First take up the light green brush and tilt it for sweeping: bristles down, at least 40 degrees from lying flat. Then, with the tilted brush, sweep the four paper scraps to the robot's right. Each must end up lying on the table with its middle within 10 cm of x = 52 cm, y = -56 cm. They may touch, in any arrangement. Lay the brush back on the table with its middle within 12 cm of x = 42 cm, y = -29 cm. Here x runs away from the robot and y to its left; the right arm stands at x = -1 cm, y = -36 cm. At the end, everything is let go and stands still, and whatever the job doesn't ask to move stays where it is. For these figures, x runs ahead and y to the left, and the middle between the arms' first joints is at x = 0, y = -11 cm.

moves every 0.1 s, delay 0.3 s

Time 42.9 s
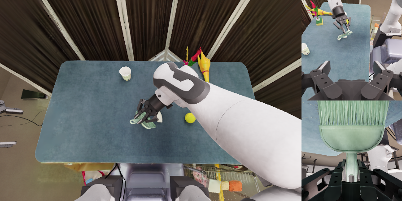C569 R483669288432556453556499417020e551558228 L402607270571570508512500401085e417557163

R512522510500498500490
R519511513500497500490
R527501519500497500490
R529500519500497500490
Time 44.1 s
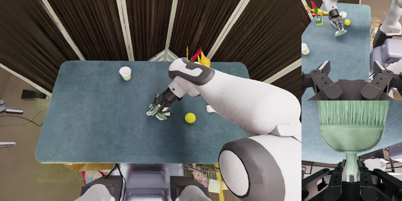C569 R506682306432556453556500417020e559568245 L402607270571570508512500401085e417557163

R522500527500511500490
R522501527500512500490
R523502526500513500490
R523501525500514500490
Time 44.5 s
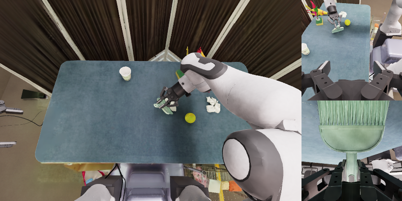C569 R516682317426556463544499410020e563570247 L402607270571570508512500401085e417557163

R524501525500515501490
R525501523500516500490
R527502522500517500490
R526501521500518500490
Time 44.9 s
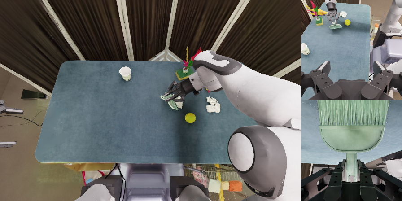C569 R526682327420556479525499403020e567571247 L402607270571570508512500401085e417557163

R527500518500518500490
R529500516501519500490
R531500512501519500490
R532501510500518500490
